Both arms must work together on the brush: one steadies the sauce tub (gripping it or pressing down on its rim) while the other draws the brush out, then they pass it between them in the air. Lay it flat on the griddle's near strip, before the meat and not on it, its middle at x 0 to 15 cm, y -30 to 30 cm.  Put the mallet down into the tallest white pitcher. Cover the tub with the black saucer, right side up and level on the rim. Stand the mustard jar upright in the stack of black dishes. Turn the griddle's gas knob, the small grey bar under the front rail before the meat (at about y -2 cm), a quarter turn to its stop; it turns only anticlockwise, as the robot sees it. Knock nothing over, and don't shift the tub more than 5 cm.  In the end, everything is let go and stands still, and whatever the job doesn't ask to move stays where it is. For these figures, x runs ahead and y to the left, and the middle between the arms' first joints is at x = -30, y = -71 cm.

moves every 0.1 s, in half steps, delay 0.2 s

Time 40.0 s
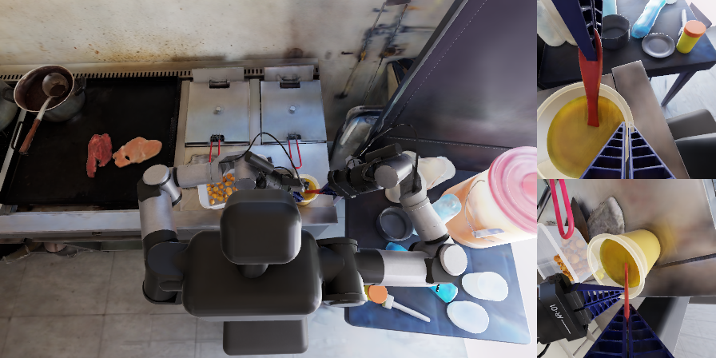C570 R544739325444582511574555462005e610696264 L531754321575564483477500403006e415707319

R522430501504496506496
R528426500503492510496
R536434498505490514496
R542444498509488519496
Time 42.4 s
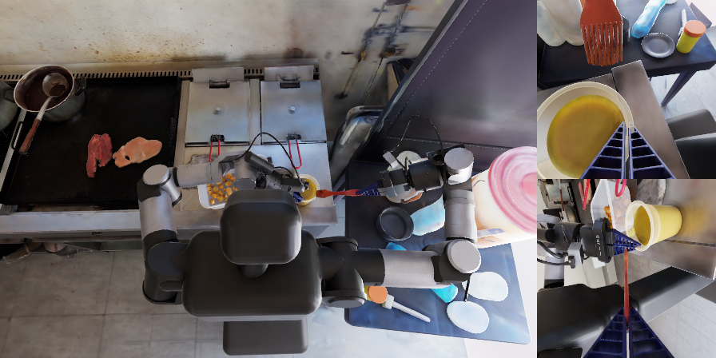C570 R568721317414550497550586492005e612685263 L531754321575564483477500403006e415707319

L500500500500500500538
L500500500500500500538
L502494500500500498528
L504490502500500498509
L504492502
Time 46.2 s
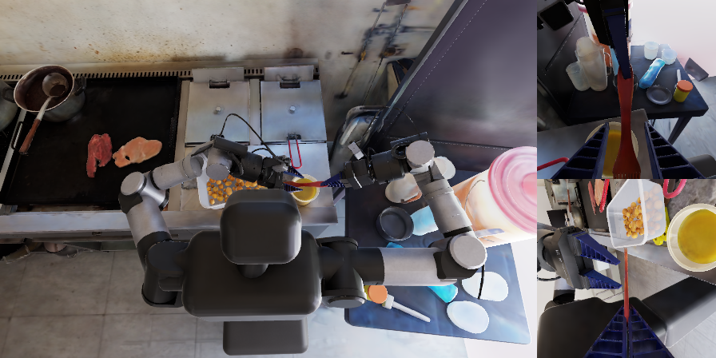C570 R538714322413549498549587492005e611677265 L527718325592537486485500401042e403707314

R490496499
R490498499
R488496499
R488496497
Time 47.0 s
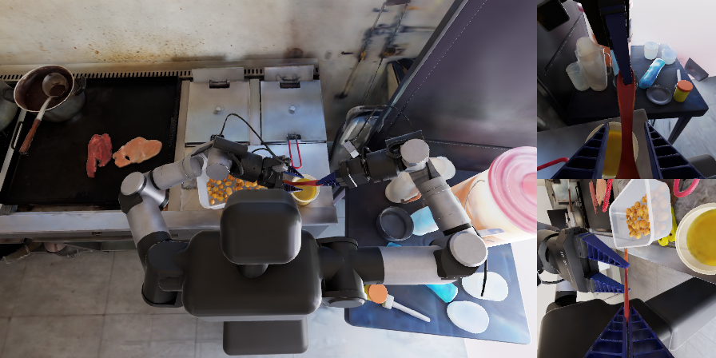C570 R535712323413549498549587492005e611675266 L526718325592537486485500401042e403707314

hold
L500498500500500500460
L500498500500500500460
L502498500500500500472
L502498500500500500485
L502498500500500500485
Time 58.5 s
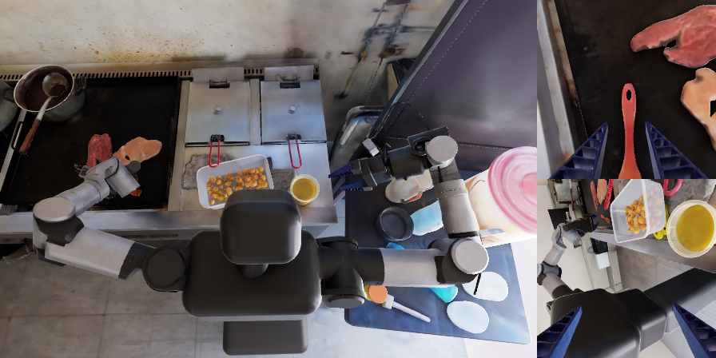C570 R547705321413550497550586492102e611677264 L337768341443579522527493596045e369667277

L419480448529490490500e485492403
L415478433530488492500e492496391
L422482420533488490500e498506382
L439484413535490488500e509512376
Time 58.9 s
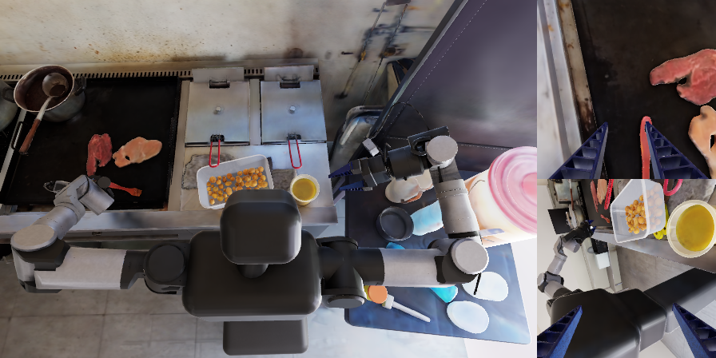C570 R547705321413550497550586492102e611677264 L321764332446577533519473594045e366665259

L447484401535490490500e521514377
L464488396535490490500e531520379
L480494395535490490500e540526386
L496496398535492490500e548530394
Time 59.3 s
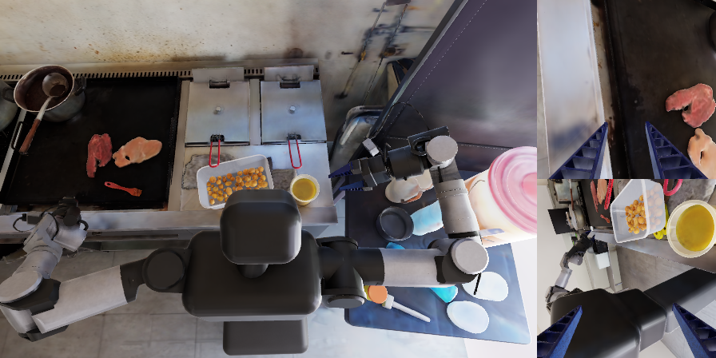C570 R547705321413550497550586492102e611677264 L310760314449571549510449585045e369668235

L511500404533494490500e553532405
L521502413530494492500e555532417
L528502425528494492500e556534429
L531504438524496493500e551532441
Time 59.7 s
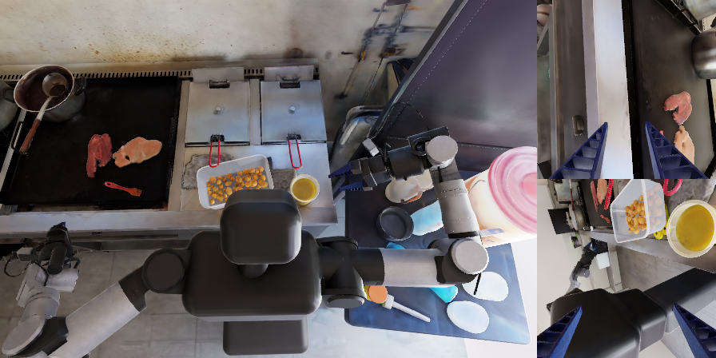C570 R547705321413550497550586492102e611677264 L310759295451561563502429570045e378673214

L531502452520496495500e544526456
L524502465514498497500e532518470
L517502481508500496500e519510483
L504502492e506504494
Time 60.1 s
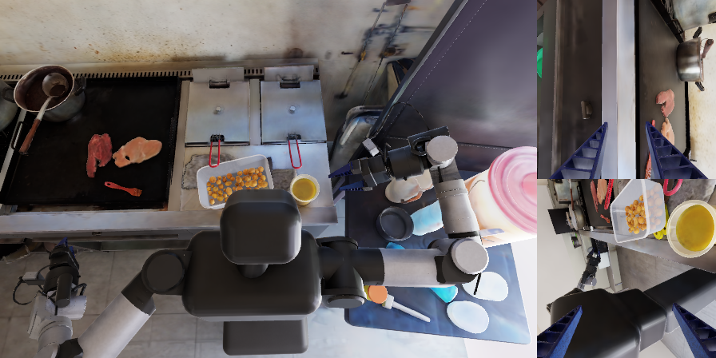C570 R547705321413550497550586492102e611677264 L316760283452552570497418558045e388679203

hold
hold
hold
hold
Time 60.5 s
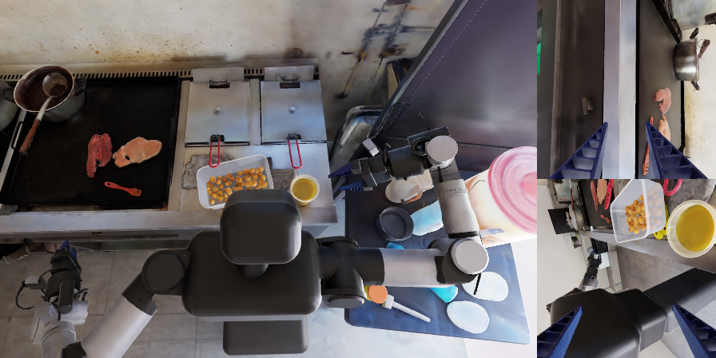C570 R547705321413550497550586492102e611677264 L317760281452551572496417556045e390680201

L502502500502498500500e502508498
L504510502508498496500e502518498
L508524504517496491500e500532500
L506534504523492489500e498546502
L508542506527488487500e498558504
L507550510531486486500e497570510
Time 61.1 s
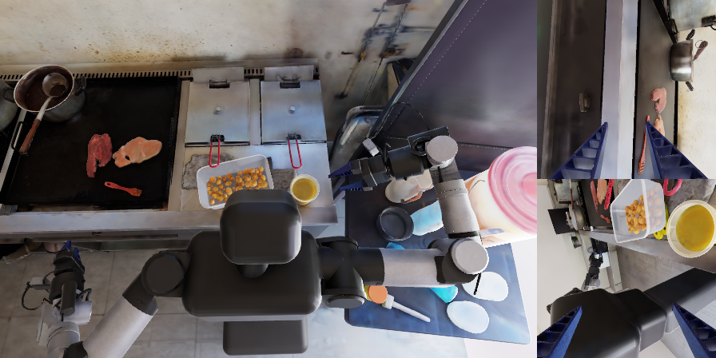C570 R547705321413550497550586492102e611677264 L318763282453546575491413549045e390685201

L505556512535484488500e497580516
L501562510536480492500e499586524
L502568506532476494500e500590532
L502572504528474498500e502590540
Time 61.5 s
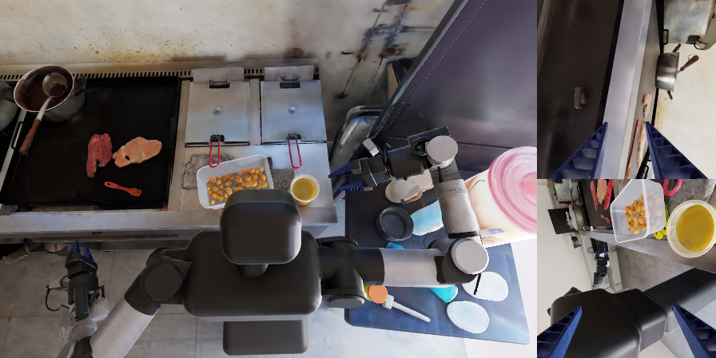C570 R547705321413550497550586492102e611677264 L319772285448532579480405525045e389699203

L502574502524472501500e503590548
L504574502518472505500e505586556
L508570502511472511500e507580562
L510562503505472514500e508574567
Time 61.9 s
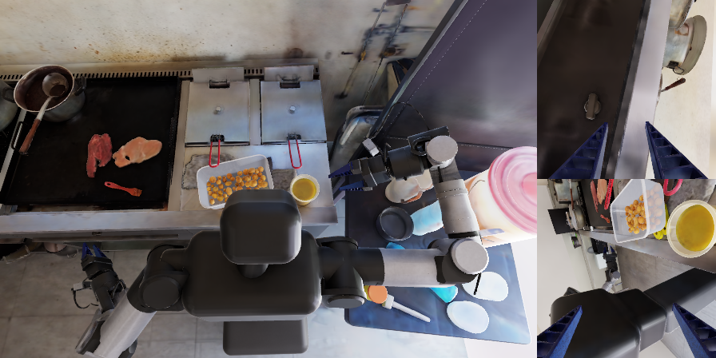C570 R547705321413550497550586492102e611677264 L319786285433517573477403502045e390717212

L512554507499474516500e513564565
L512540509495478518500e513554563
L511528511493482518500e511546561
L509516511493484518500e511536555
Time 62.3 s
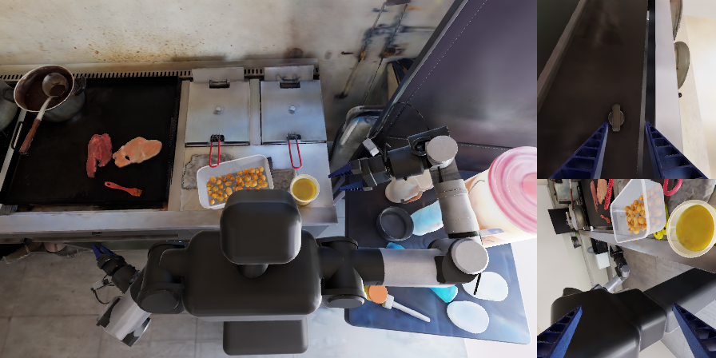C570 R547705321413550497550586492102e611677264 L320797285419506558489401495045e391731225

L509508513493488518500e512528547
L507504510493490514500e508520534
L504502506496494508500e505510518
L502502502e502504506
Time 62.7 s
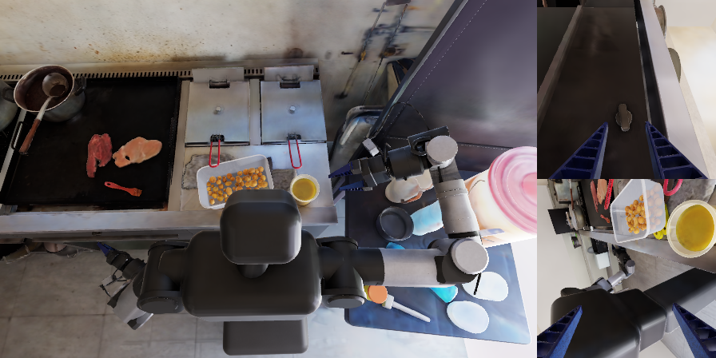C570 R547705321413550497550586492102e611677264 L322799287413498549502400499045e393738235

L500504498
L500504498
hold
hold
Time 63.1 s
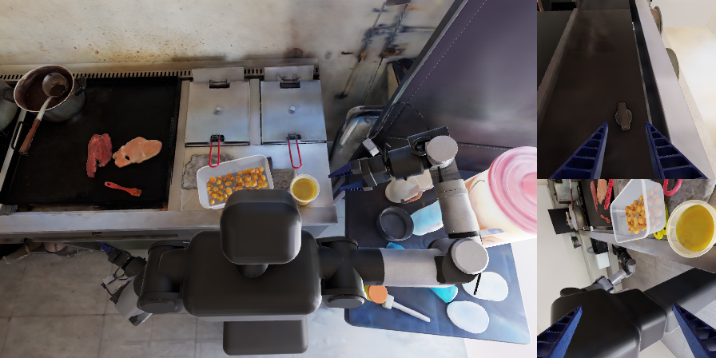C570 R547705321413550497550586492102e611677264 L322799288413496548504400500045e394739237

hold
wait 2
L491502516e497502510
L469506548e498510540
L452504576e499514564
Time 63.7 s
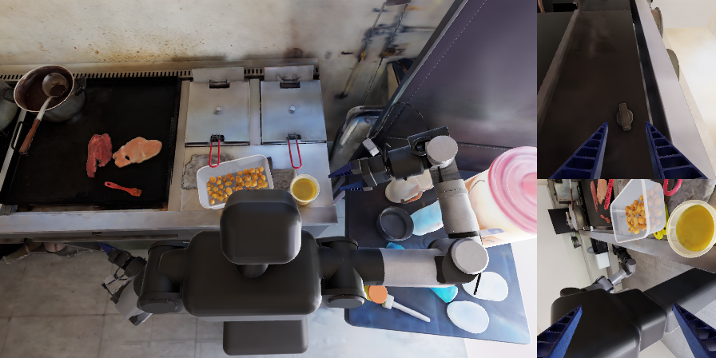C570 R547705321413550497550586492102e611677264 L322800288412496548504400500045e394739238

L458496566e497510556
L478494529e497502524
L494498504
hold
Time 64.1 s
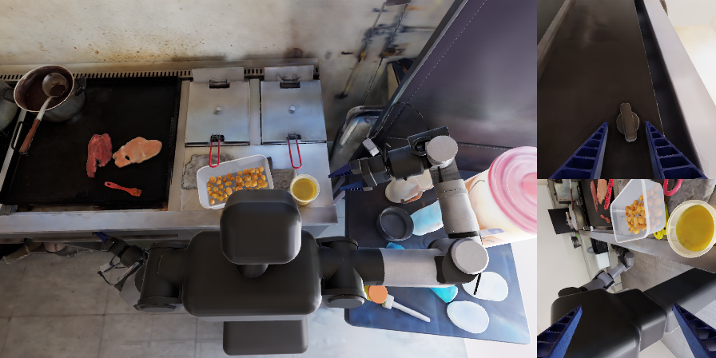C570 R547705321413550497550586492102e611677264 L315800299412497548504400500045e394742247

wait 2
L498500498500500500495
L498500498500500498495
L498500500498500498494
L498500500500500500494
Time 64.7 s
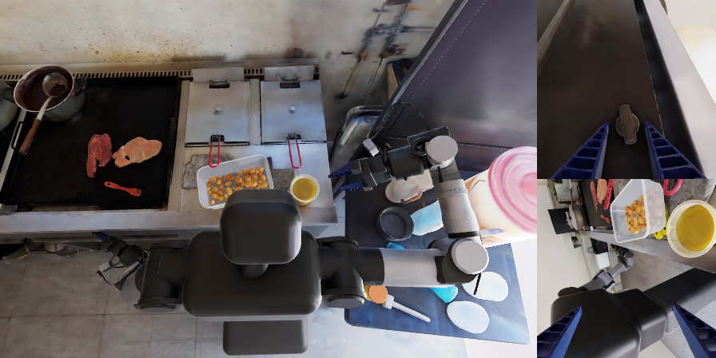C570 R547705321413550497550586492102e611677264 L315800300412497548504400500042e394742248

L500500500500500500494
L502500502500500500494
L500500500500500500494
L498500498500500500494
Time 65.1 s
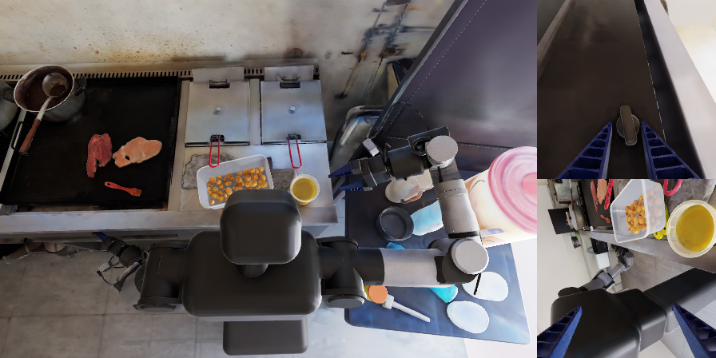C570 R547705321413550497550586492102e611677264 L314800300412497548503400500034e394741247

L500500500500500500494
L502500502500500500494
L500500500500500500494
L500502500500500500494
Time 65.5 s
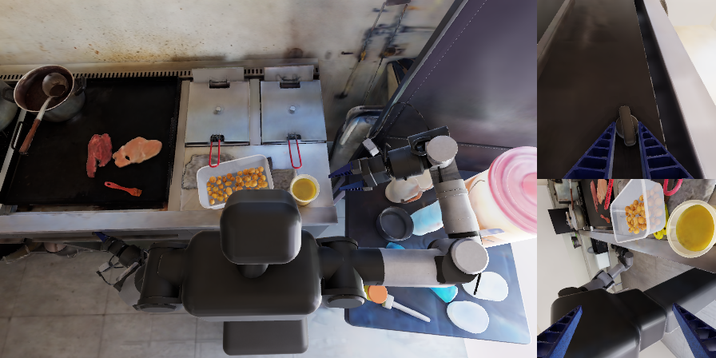C570 R547705321413550497550586492102e611677264 L314800299412497548504400500026e394741247

L500502500500500500495
L500502500500500500495
L500500500500500494507
L500500500501500488500
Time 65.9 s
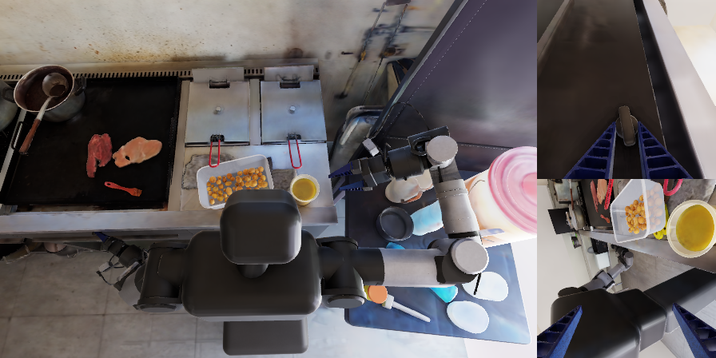C570 R547705321413550497550586492102e611677264 L314800299412496548504400500026e393741247

L502502500501500480500
L502502500501500476500
L502502500502500472500
L502502500500500470500
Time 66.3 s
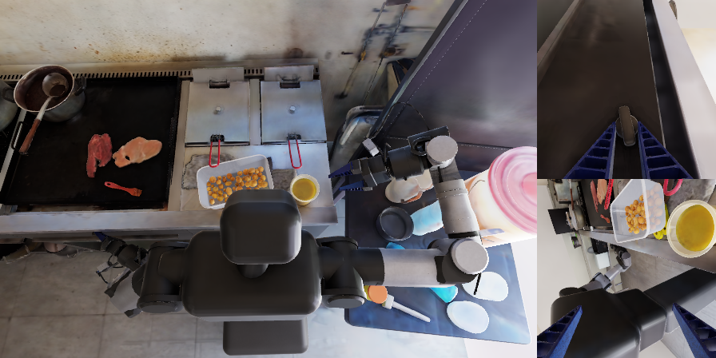C570 R547705321413550497550586492102e611677264 L314800299412505547494400500026e388736242

L502502500500502470500
L502502500502502468500
L502502500502500468500
L502500500502500468500
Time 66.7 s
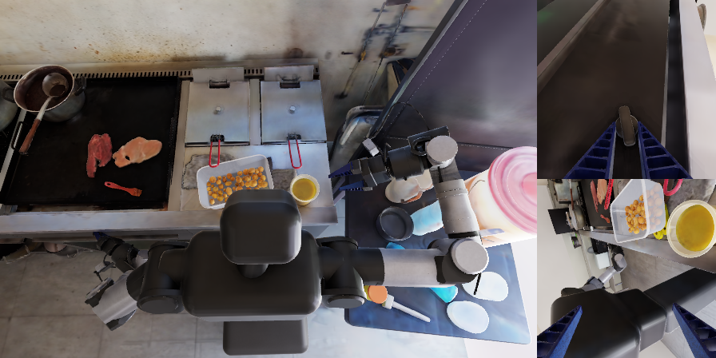C570 R547705321413550497550586492102e611677264 L314800299415523548473404500026e381725235

L502500500500500468500
L502500500500500466500
L502500500502500466500
L502500500502500468500
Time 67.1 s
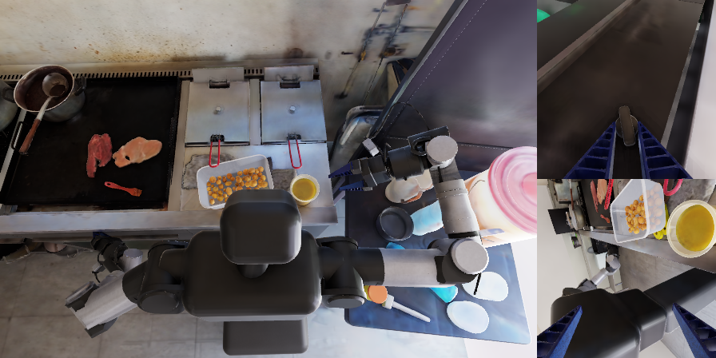C570 R547705321413550497550586492102e611677264 L314801299423542548452413499026e374713232

L502500500500500468500
L502500500500502470500
L502500500500502472500e490460501
L500500500499500474500
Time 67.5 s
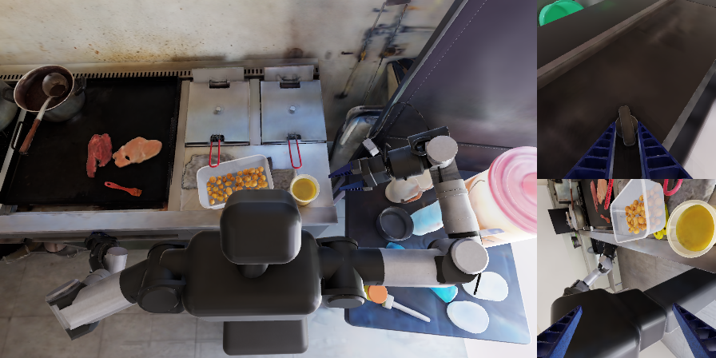C570 R547705321413550497550586492102e611677264 L315801299435559548432427498026e369702233

L500500500501500476500
L500500500501500478500
L500500500501500480500
L500498500501502480500
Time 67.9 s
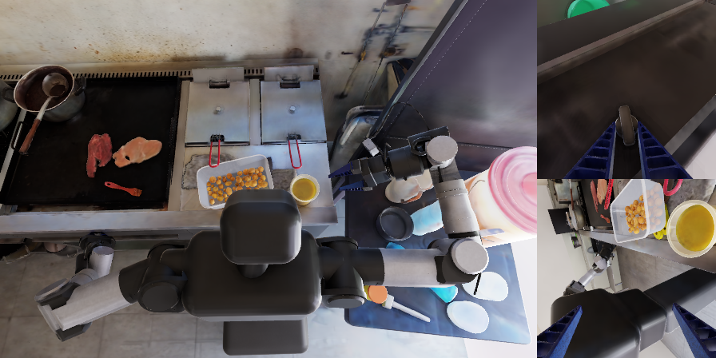C570 R547705321413550497550586492102e611677264 L315801299447570548420441498026e368696233

L500498498501500482500
L500500500501496482500
L500500500501494482500
L498500500499494480500
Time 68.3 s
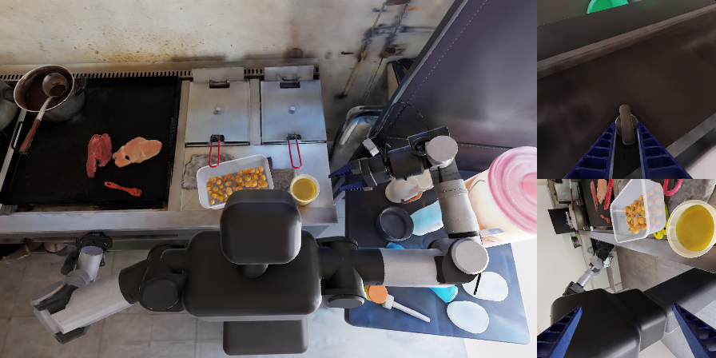C570 R547705321413550497550586492103e611677264 L315801299457576549412453497026e368694232

L500500498501494480500
L498500498501494482500
L498500498501492480500
L498500498501492478500
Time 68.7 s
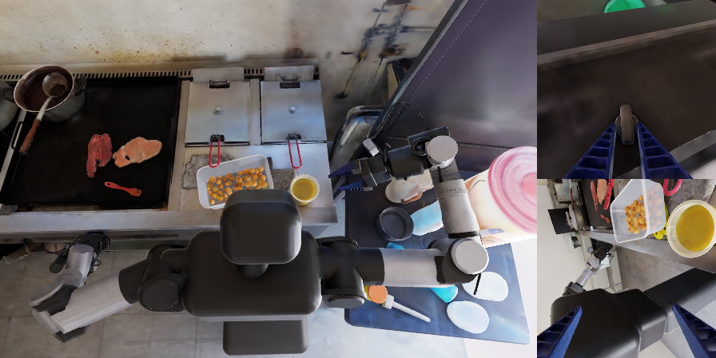C570 R547705321413550497550586492103e611677264 L315801300467581548406465494026e367694233

L498500498503492476500
L498500500503492476500
L498502498504490472500
L498502498506490470500
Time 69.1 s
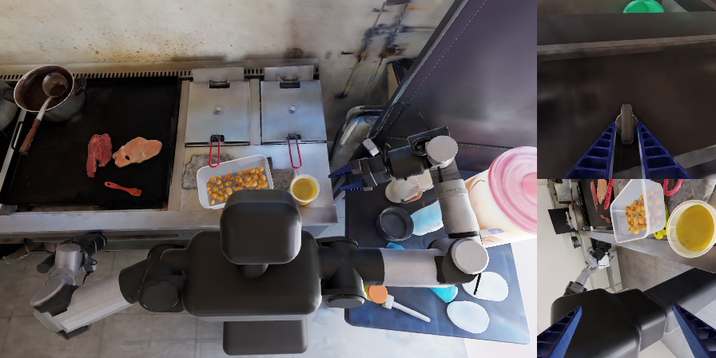C570 R547705321413550497550586492103e611677264 L316801300478585547402481489026e367696234

L498502498506490470500
L498502500506490472500
L498502500505490474500
L498502500505490476500
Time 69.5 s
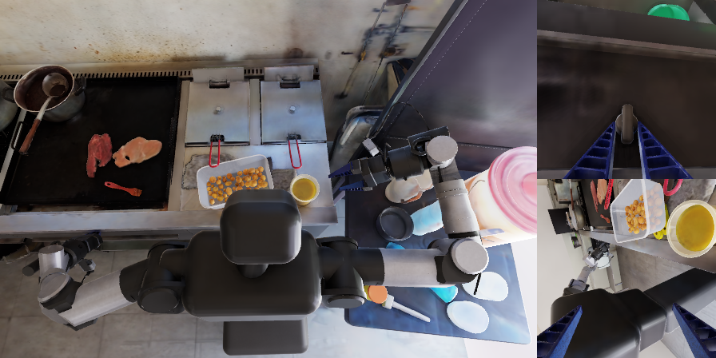C570 R547705321413550497550586492103e611677264 L316801300493587549402502482027e367701238

L498500500505492480500
L498500500503494484500
L498502500502496492500
hold
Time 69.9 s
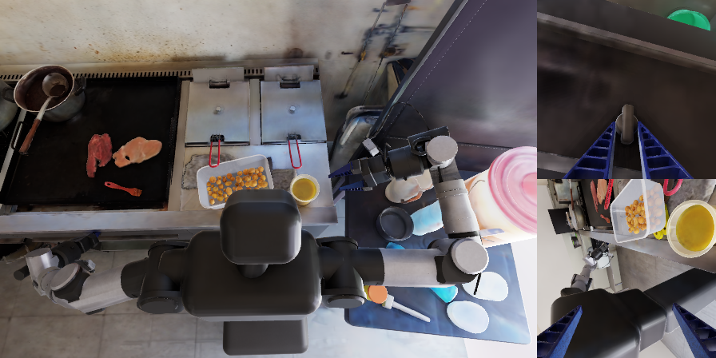C570 R547705321413550497550586492103e611677264 L316801299504585552404519478027e368709246

hold
hold
hold
L498502500500498500519
L498500500500498500519
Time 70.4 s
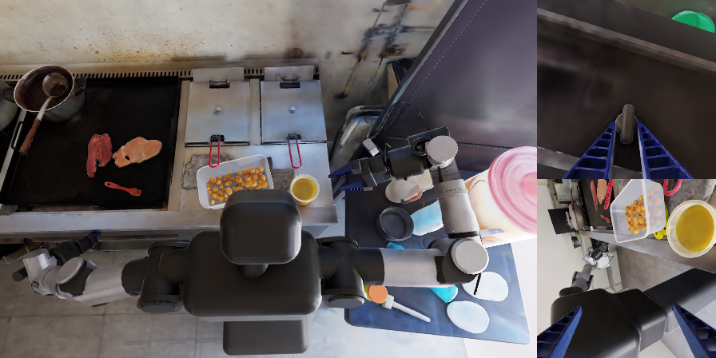C570 R547705321413550497550586492103e611677264 L316801299506585553405521477027e369711251

L498498500500500500513
hold
hold
hold
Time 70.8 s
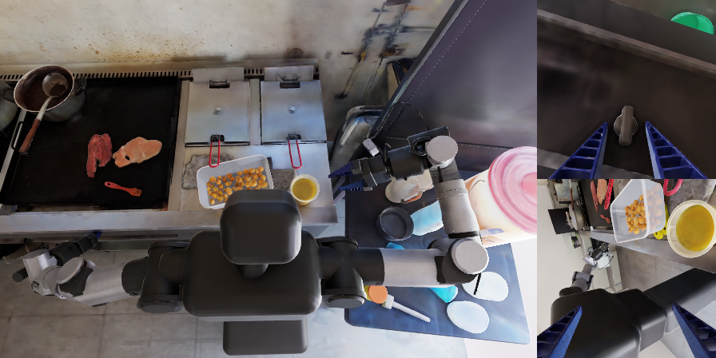C570 R547705321413550497550586492103e611677264 L316801299506585553405521476045e369711251

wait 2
L500496494e499494488
L497486474e496482468
L495472450e495468446
L494464428e496456432
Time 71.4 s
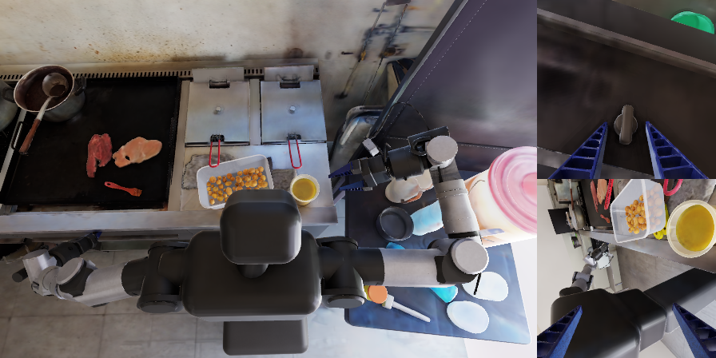C570 R547705321413550497550586492103e611677264 L316800299506584553405521477045e369710249

L498460432e498448432
L501464444e499450444
L504476460e500464462
L503490478e501482480
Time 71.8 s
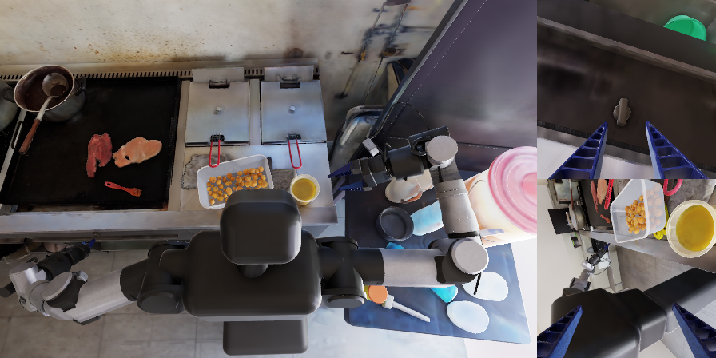C570 R547705321413550497550586492103e611677264 L315793288506584554405522476045e368703239

L500500492
L498502494
L498502494
L500502492
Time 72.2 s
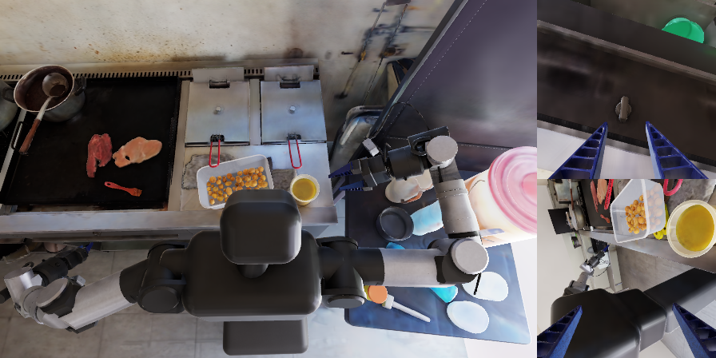C570 R547705321413550497550586492103e611677264 L316790285506584554405521477045e368700235

L500502492
L498502494
L498502496
hold
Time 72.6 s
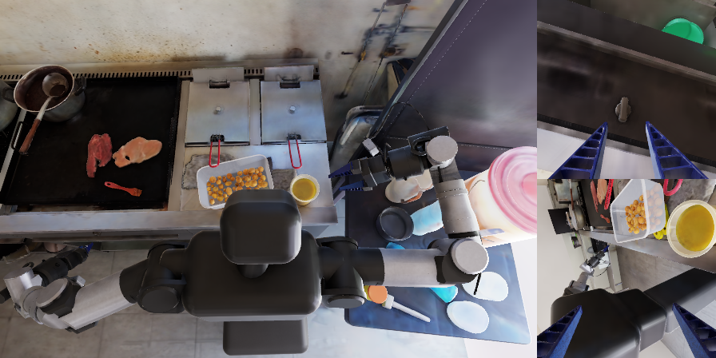C570 R547705321413550497550586492103e611677264 L315790284506585553405521477045e368700235

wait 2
R504508500498502500500e500506496
R512526503492512500500e503520488
R526554505480524499500e504538472
R538578504472536500500e502554458
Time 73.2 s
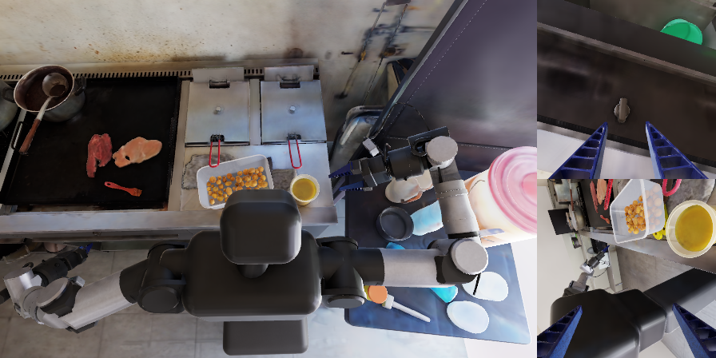C570 R548706321413550498550586490103e611678263 L315790284506585553405521477045e368700236

R550602499464548500500e497566440
R563622487456560500500e490572419
R574636472450568499500e477572403
R583646450444576499500e464566388
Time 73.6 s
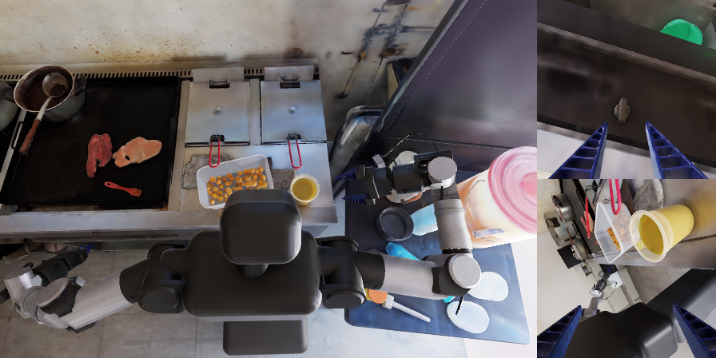C570 R557724321415552512543579457103e611689253 L315790284506585553405521477045e368700236

R592650427440584497500e447556375
R600650399440588497500e431540368
R601642371440592495500e415522369
R601628343438594493500e403506375
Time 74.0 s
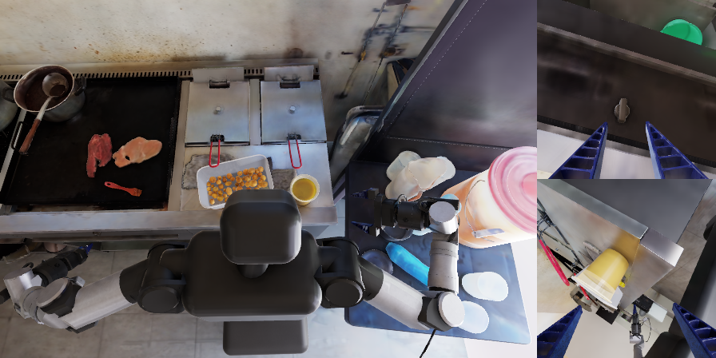C570 R575755309430563533505551414103e602702230 L315790284506585553405521476045e368700236

R594604323443592489500e396492386
R584582310447588487500e393480402
R568558309451580487500e396472422
R554536319459570488500e405470441
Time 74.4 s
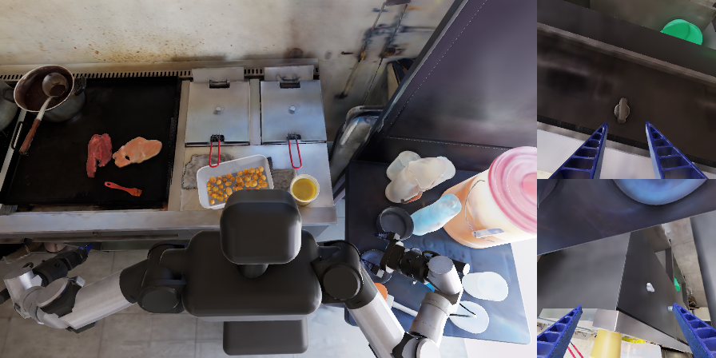C570 R595780277461583539446513417103e583704206 L315790284506585553405521477045e368700236

R538518346467558486500e420472458
R526506381475544489500e437478471
R514500431486524493500e465486486
R507498474496508498500e488494495
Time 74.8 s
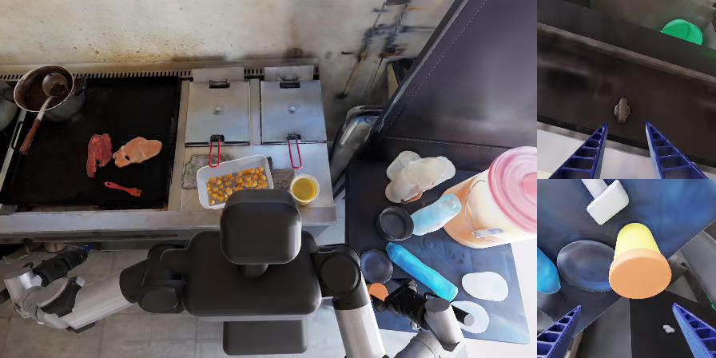C570 R605788242484595526414500449103e565699194 L315790284506585553405521477045e368700236

R502500496
hold
hold
hold
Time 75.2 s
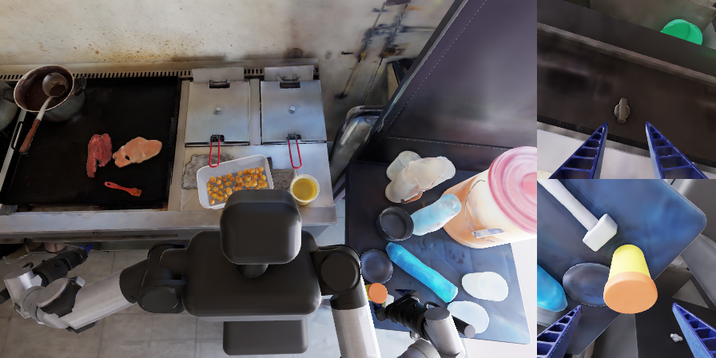C570 R606788236488596523410500455103e561697193 L315790284506585553405521477045e368700236

R496506506
R489512509
R485530515
R485542517
R489534515
R493528510
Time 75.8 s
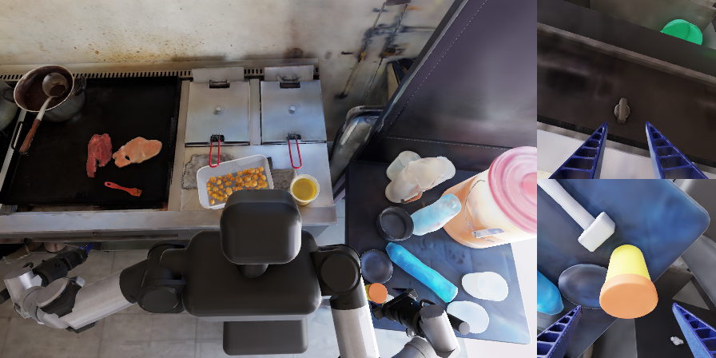C570 R605792238488597523411500455103e561699193 L315790284506585553405521477045e368700236

R498528506
R496526508
R498522506e506500502
R498518504e506496500
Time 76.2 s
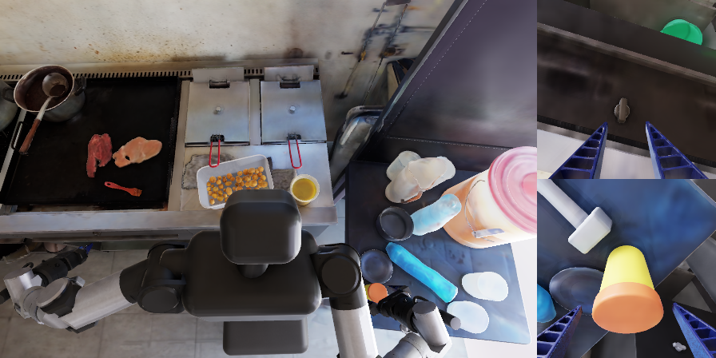C570 R603797240488597523411500455103e561703194 L315790284506585553405521477045e368700236

R498512500
R498510502
R500512504
R498514504
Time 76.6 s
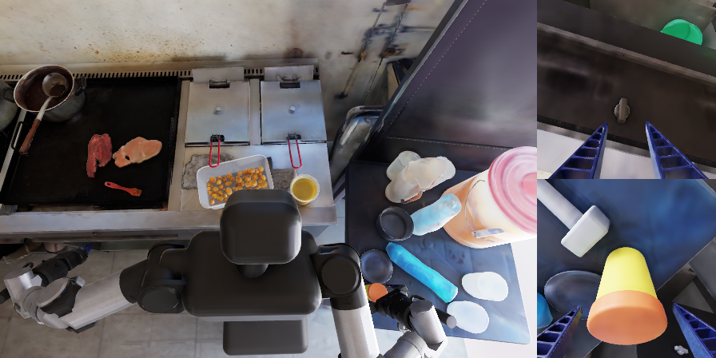C570 R603800240488596523410499455103e562703195 L315790284506585553405521477045e368700236

R500512502
R500506502498500498460
R500502502498500498460
R498500502500500500460
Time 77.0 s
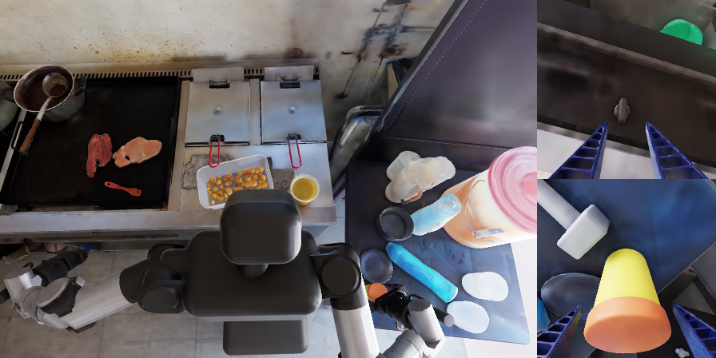C570 R603803241488597523411500455096e562704195 L315790284506585553405521477045e368700236

R500502500500500500460
R500502500500500500460
R498500500500500500460
hold
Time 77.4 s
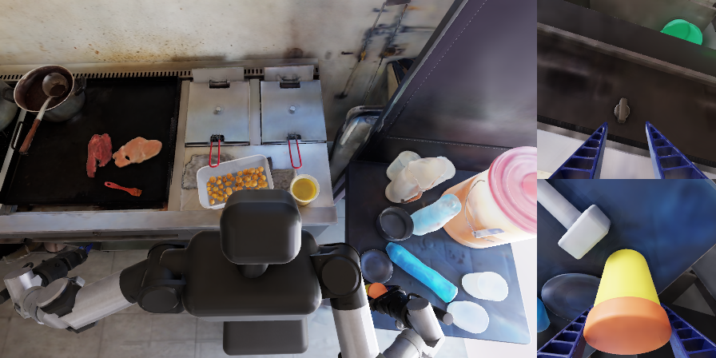C570 R603803241489597523411500455074e562704195 L315790284506585553405521477045e368700236

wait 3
R500490500
R500478500
R506454508500504500490
R513438519500506500490
R524424537500512498490
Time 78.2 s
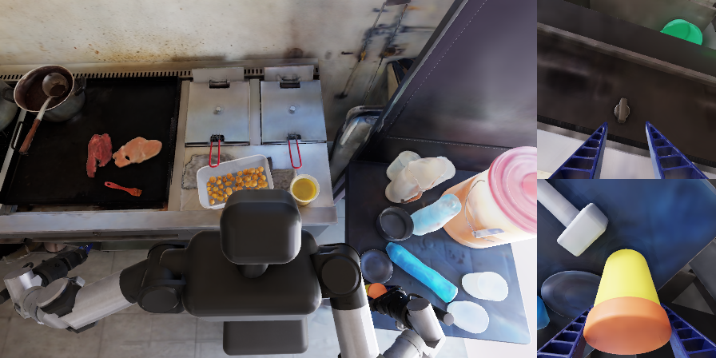C570 R602800241488597523410499456074e562702194 L315790284506585553405521477045e368700236

R531416552500518498490
R533434562500518498490
R533456562500516498490
R531466562502516498490
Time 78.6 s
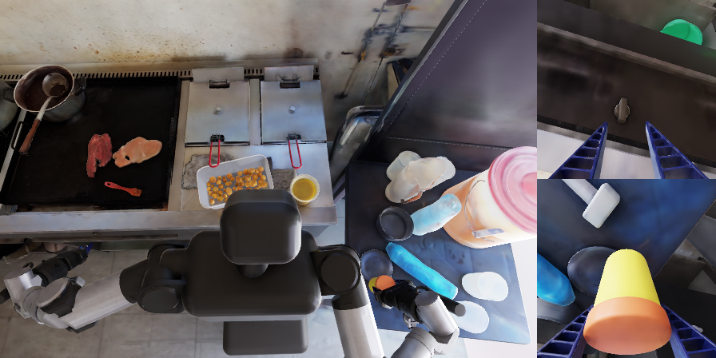C570 R606786249491597524405499467074e565696194 L315790284506585553405521477045e368700236

R534474566502516498490
R536482570502516498490
R536486574502516498490
R523490547500510498490
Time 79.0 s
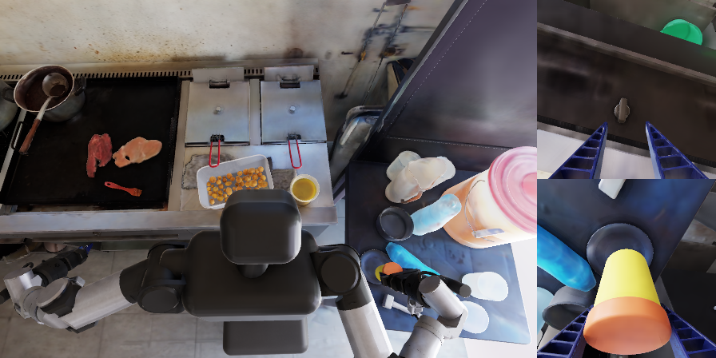C570 R612781261494597524402498481074e572695196 L315790284506585553405521477045e368700236

R523492547502508498490
R531496558500514498490
R536496574502516498490
R523496551502510498490
